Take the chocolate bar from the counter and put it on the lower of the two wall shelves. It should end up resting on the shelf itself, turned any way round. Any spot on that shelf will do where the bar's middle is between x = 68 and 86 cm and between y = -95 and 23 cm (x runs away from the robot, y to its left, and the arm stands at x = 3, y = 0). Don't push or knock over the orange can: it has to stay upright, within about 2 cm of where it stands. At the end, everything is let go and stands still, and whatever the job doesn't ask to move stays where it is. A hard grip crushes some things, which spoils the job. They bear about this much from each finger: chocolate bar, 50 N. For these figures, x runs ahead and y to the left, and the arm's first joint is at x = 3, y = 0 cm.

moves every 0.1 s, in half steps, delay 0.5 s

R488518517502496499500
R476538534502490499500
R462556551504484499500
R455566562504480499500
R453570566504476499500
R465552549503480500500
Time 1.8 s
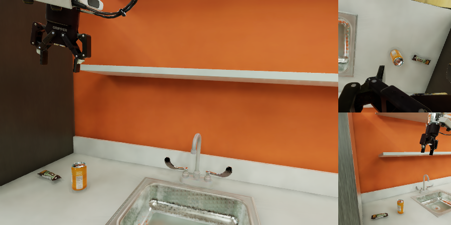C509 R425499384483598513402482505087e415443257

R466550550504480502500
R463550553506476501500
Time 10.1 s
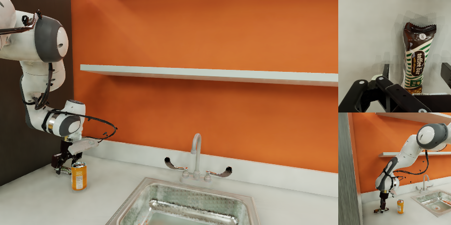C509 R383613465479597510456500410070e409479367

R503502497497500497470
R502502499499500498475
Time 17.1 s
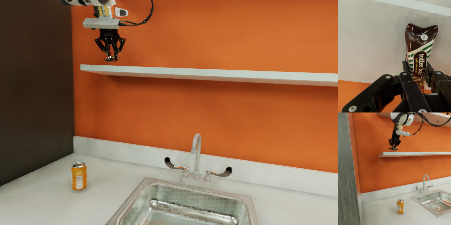C509 R435479480505590543400502506025e421444334

R488486502501494504490
R491488502503494503490
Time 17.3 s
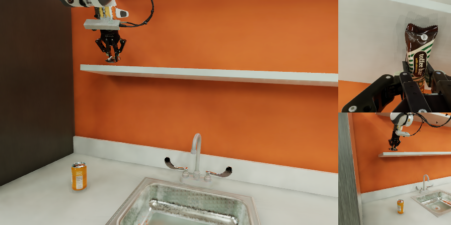C509 R436480481505590543400502506025e421445335

R494494502501494502490
hold
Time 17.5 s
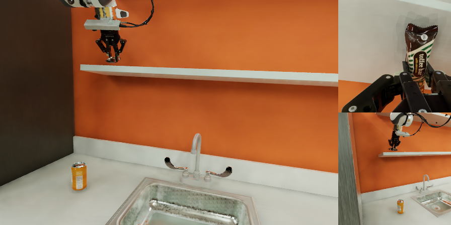C509 R436480481505590543400502506025e421445335

hold
hold
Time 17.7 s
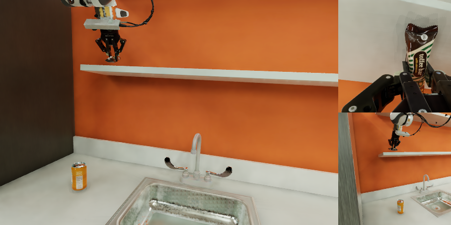C509 R435479481504590543400501506025e421445335

hold
hold
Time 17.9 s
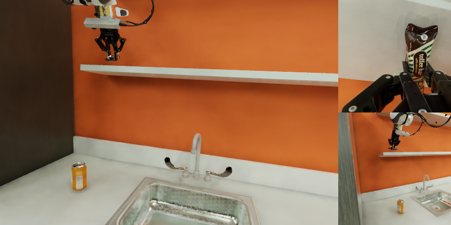C509 R435478481503590544400501505025e421445335

hold
hold
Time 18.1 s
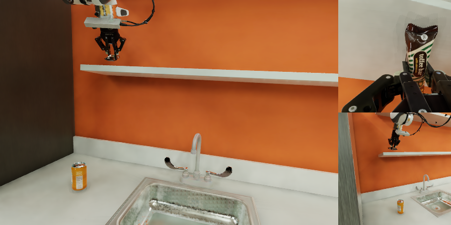C509 R435478481502590544400500504025e421445335

hold
R500504500
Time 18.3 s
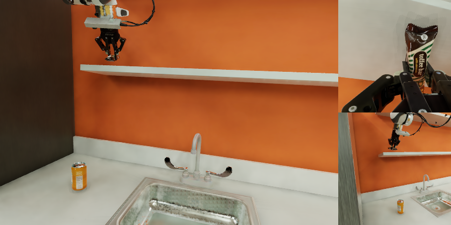C509 R434478482502590544400501503025e421445336

R500510500
R500514500
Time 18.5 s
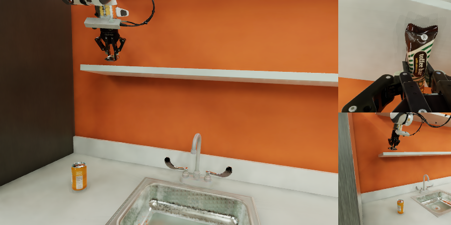C509 R434478482502590544400500503025e421445336

R502520499
R502524499
R500520497
R500518500
R500516500
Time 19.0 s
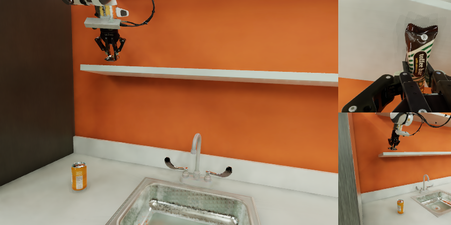C509 R434478482502590544400500503025e421445336

R500516500
R500518500
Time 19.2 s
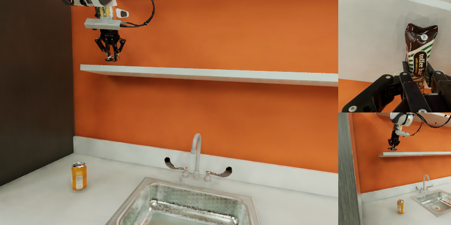C509 R434479482502590543400500503025e421445336

R500518500
R500518497
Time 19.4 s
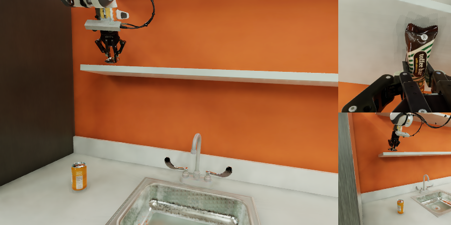C509 R434481482502591542400500503025e421445336

R500518497
R500518497
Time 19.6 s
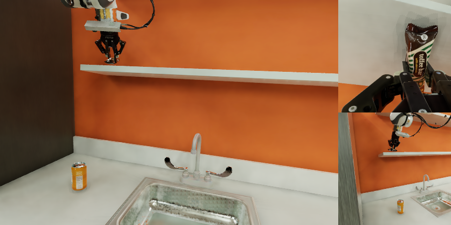C509 R434482482502591542400500503025e421445336

R499518496
R499518496
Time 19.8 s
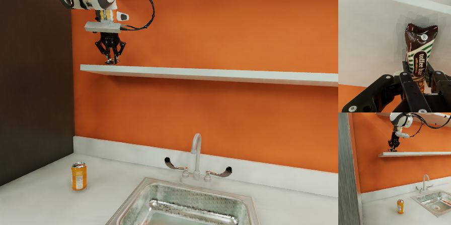C509 R434482482502591542400500503025e421445336

R500500500500500500490
hold
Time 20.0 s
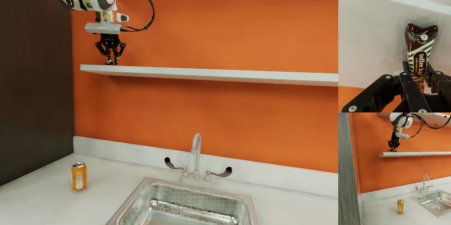C509 R434484482502591542400500503025e421445336

hold
hold
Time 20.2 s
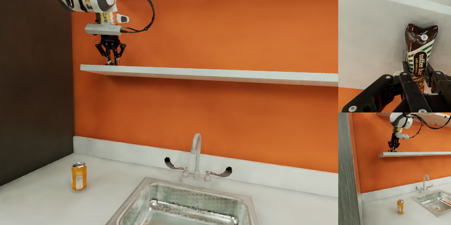C509 R434484482502591542400500503025e421445336

R500500500500500500540
R500500500500500500540
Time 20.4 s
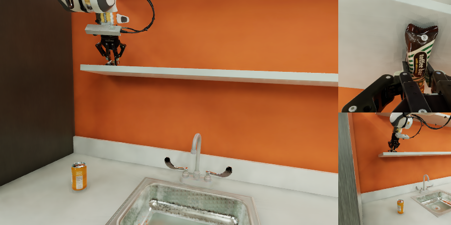C509 R434484483502590543400500503025e421445336

R500500500500500500540
R500502500500500500540
R500502500500500500540
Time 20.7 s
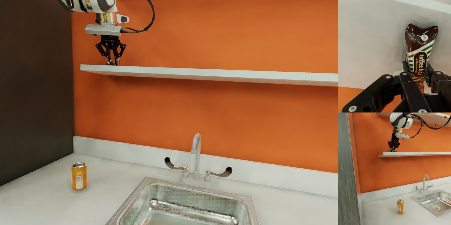C509 R434484482502590543400500503025e421445336

R500502500500500500536
R500502500500500500528
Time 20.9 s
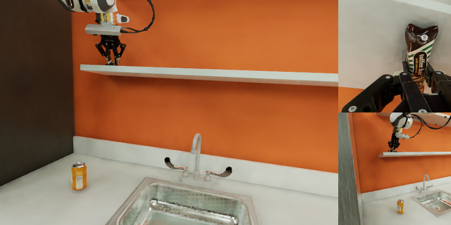C509 R434484482502590543400500503029e421445336

R500502500500500500519
R500502500500500500511
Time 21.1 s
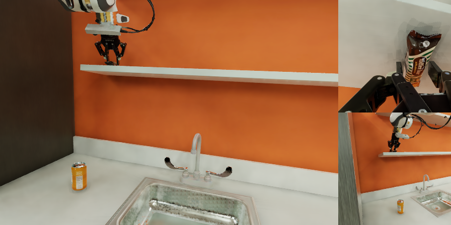C509 R434484483502590543400500503046e421445336

hold
hold
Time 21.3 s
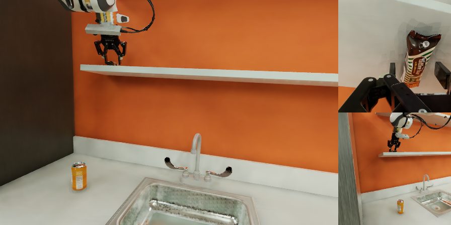C509 R434484483502590543400500503063e421445336

hold
hold
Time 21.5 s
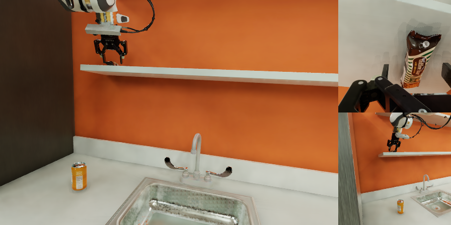C509 R434484483502590543400500503080e421445336

hold
hold
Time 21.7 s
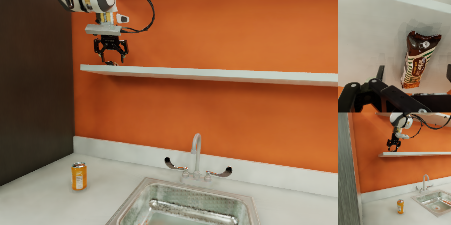C509 R434484483502590543400500503087e421445336

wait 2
R499484493
R500468484
R498428466
R497394446
R497384438
R498388440
R501418453
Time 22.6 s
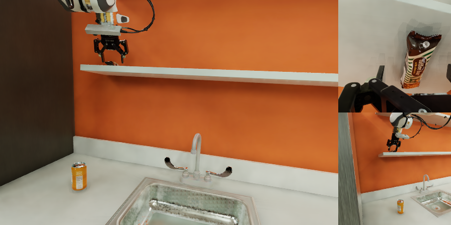C509 R434484483502590543400500503087e421445336

R502444468
R503472482
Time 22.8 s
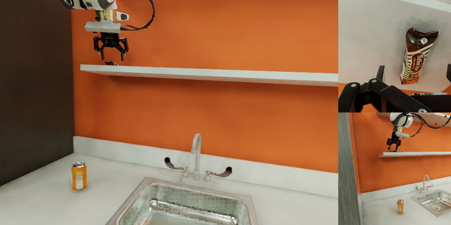C509 R434482482502590543400500503087e422445336

R505488491
R505496493
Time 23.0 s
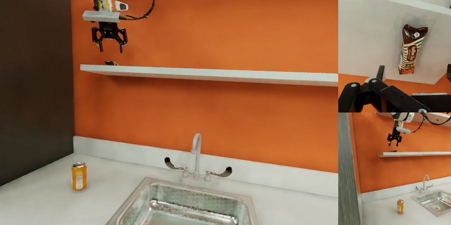C509 R434471477501590543400500503087e422444333

R506498495
R505498496
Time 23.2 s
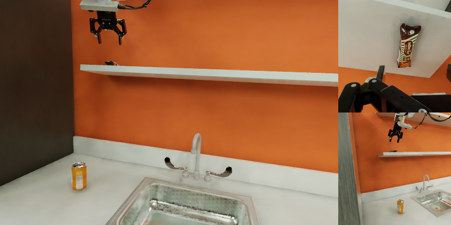C509 R433464474501590544400500503087e422443331

R503498497
hold
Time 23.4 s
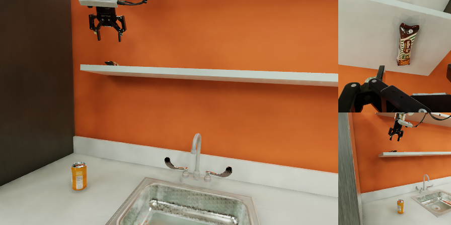C509 R433462473501590544400500503087e422442330

hold
hold
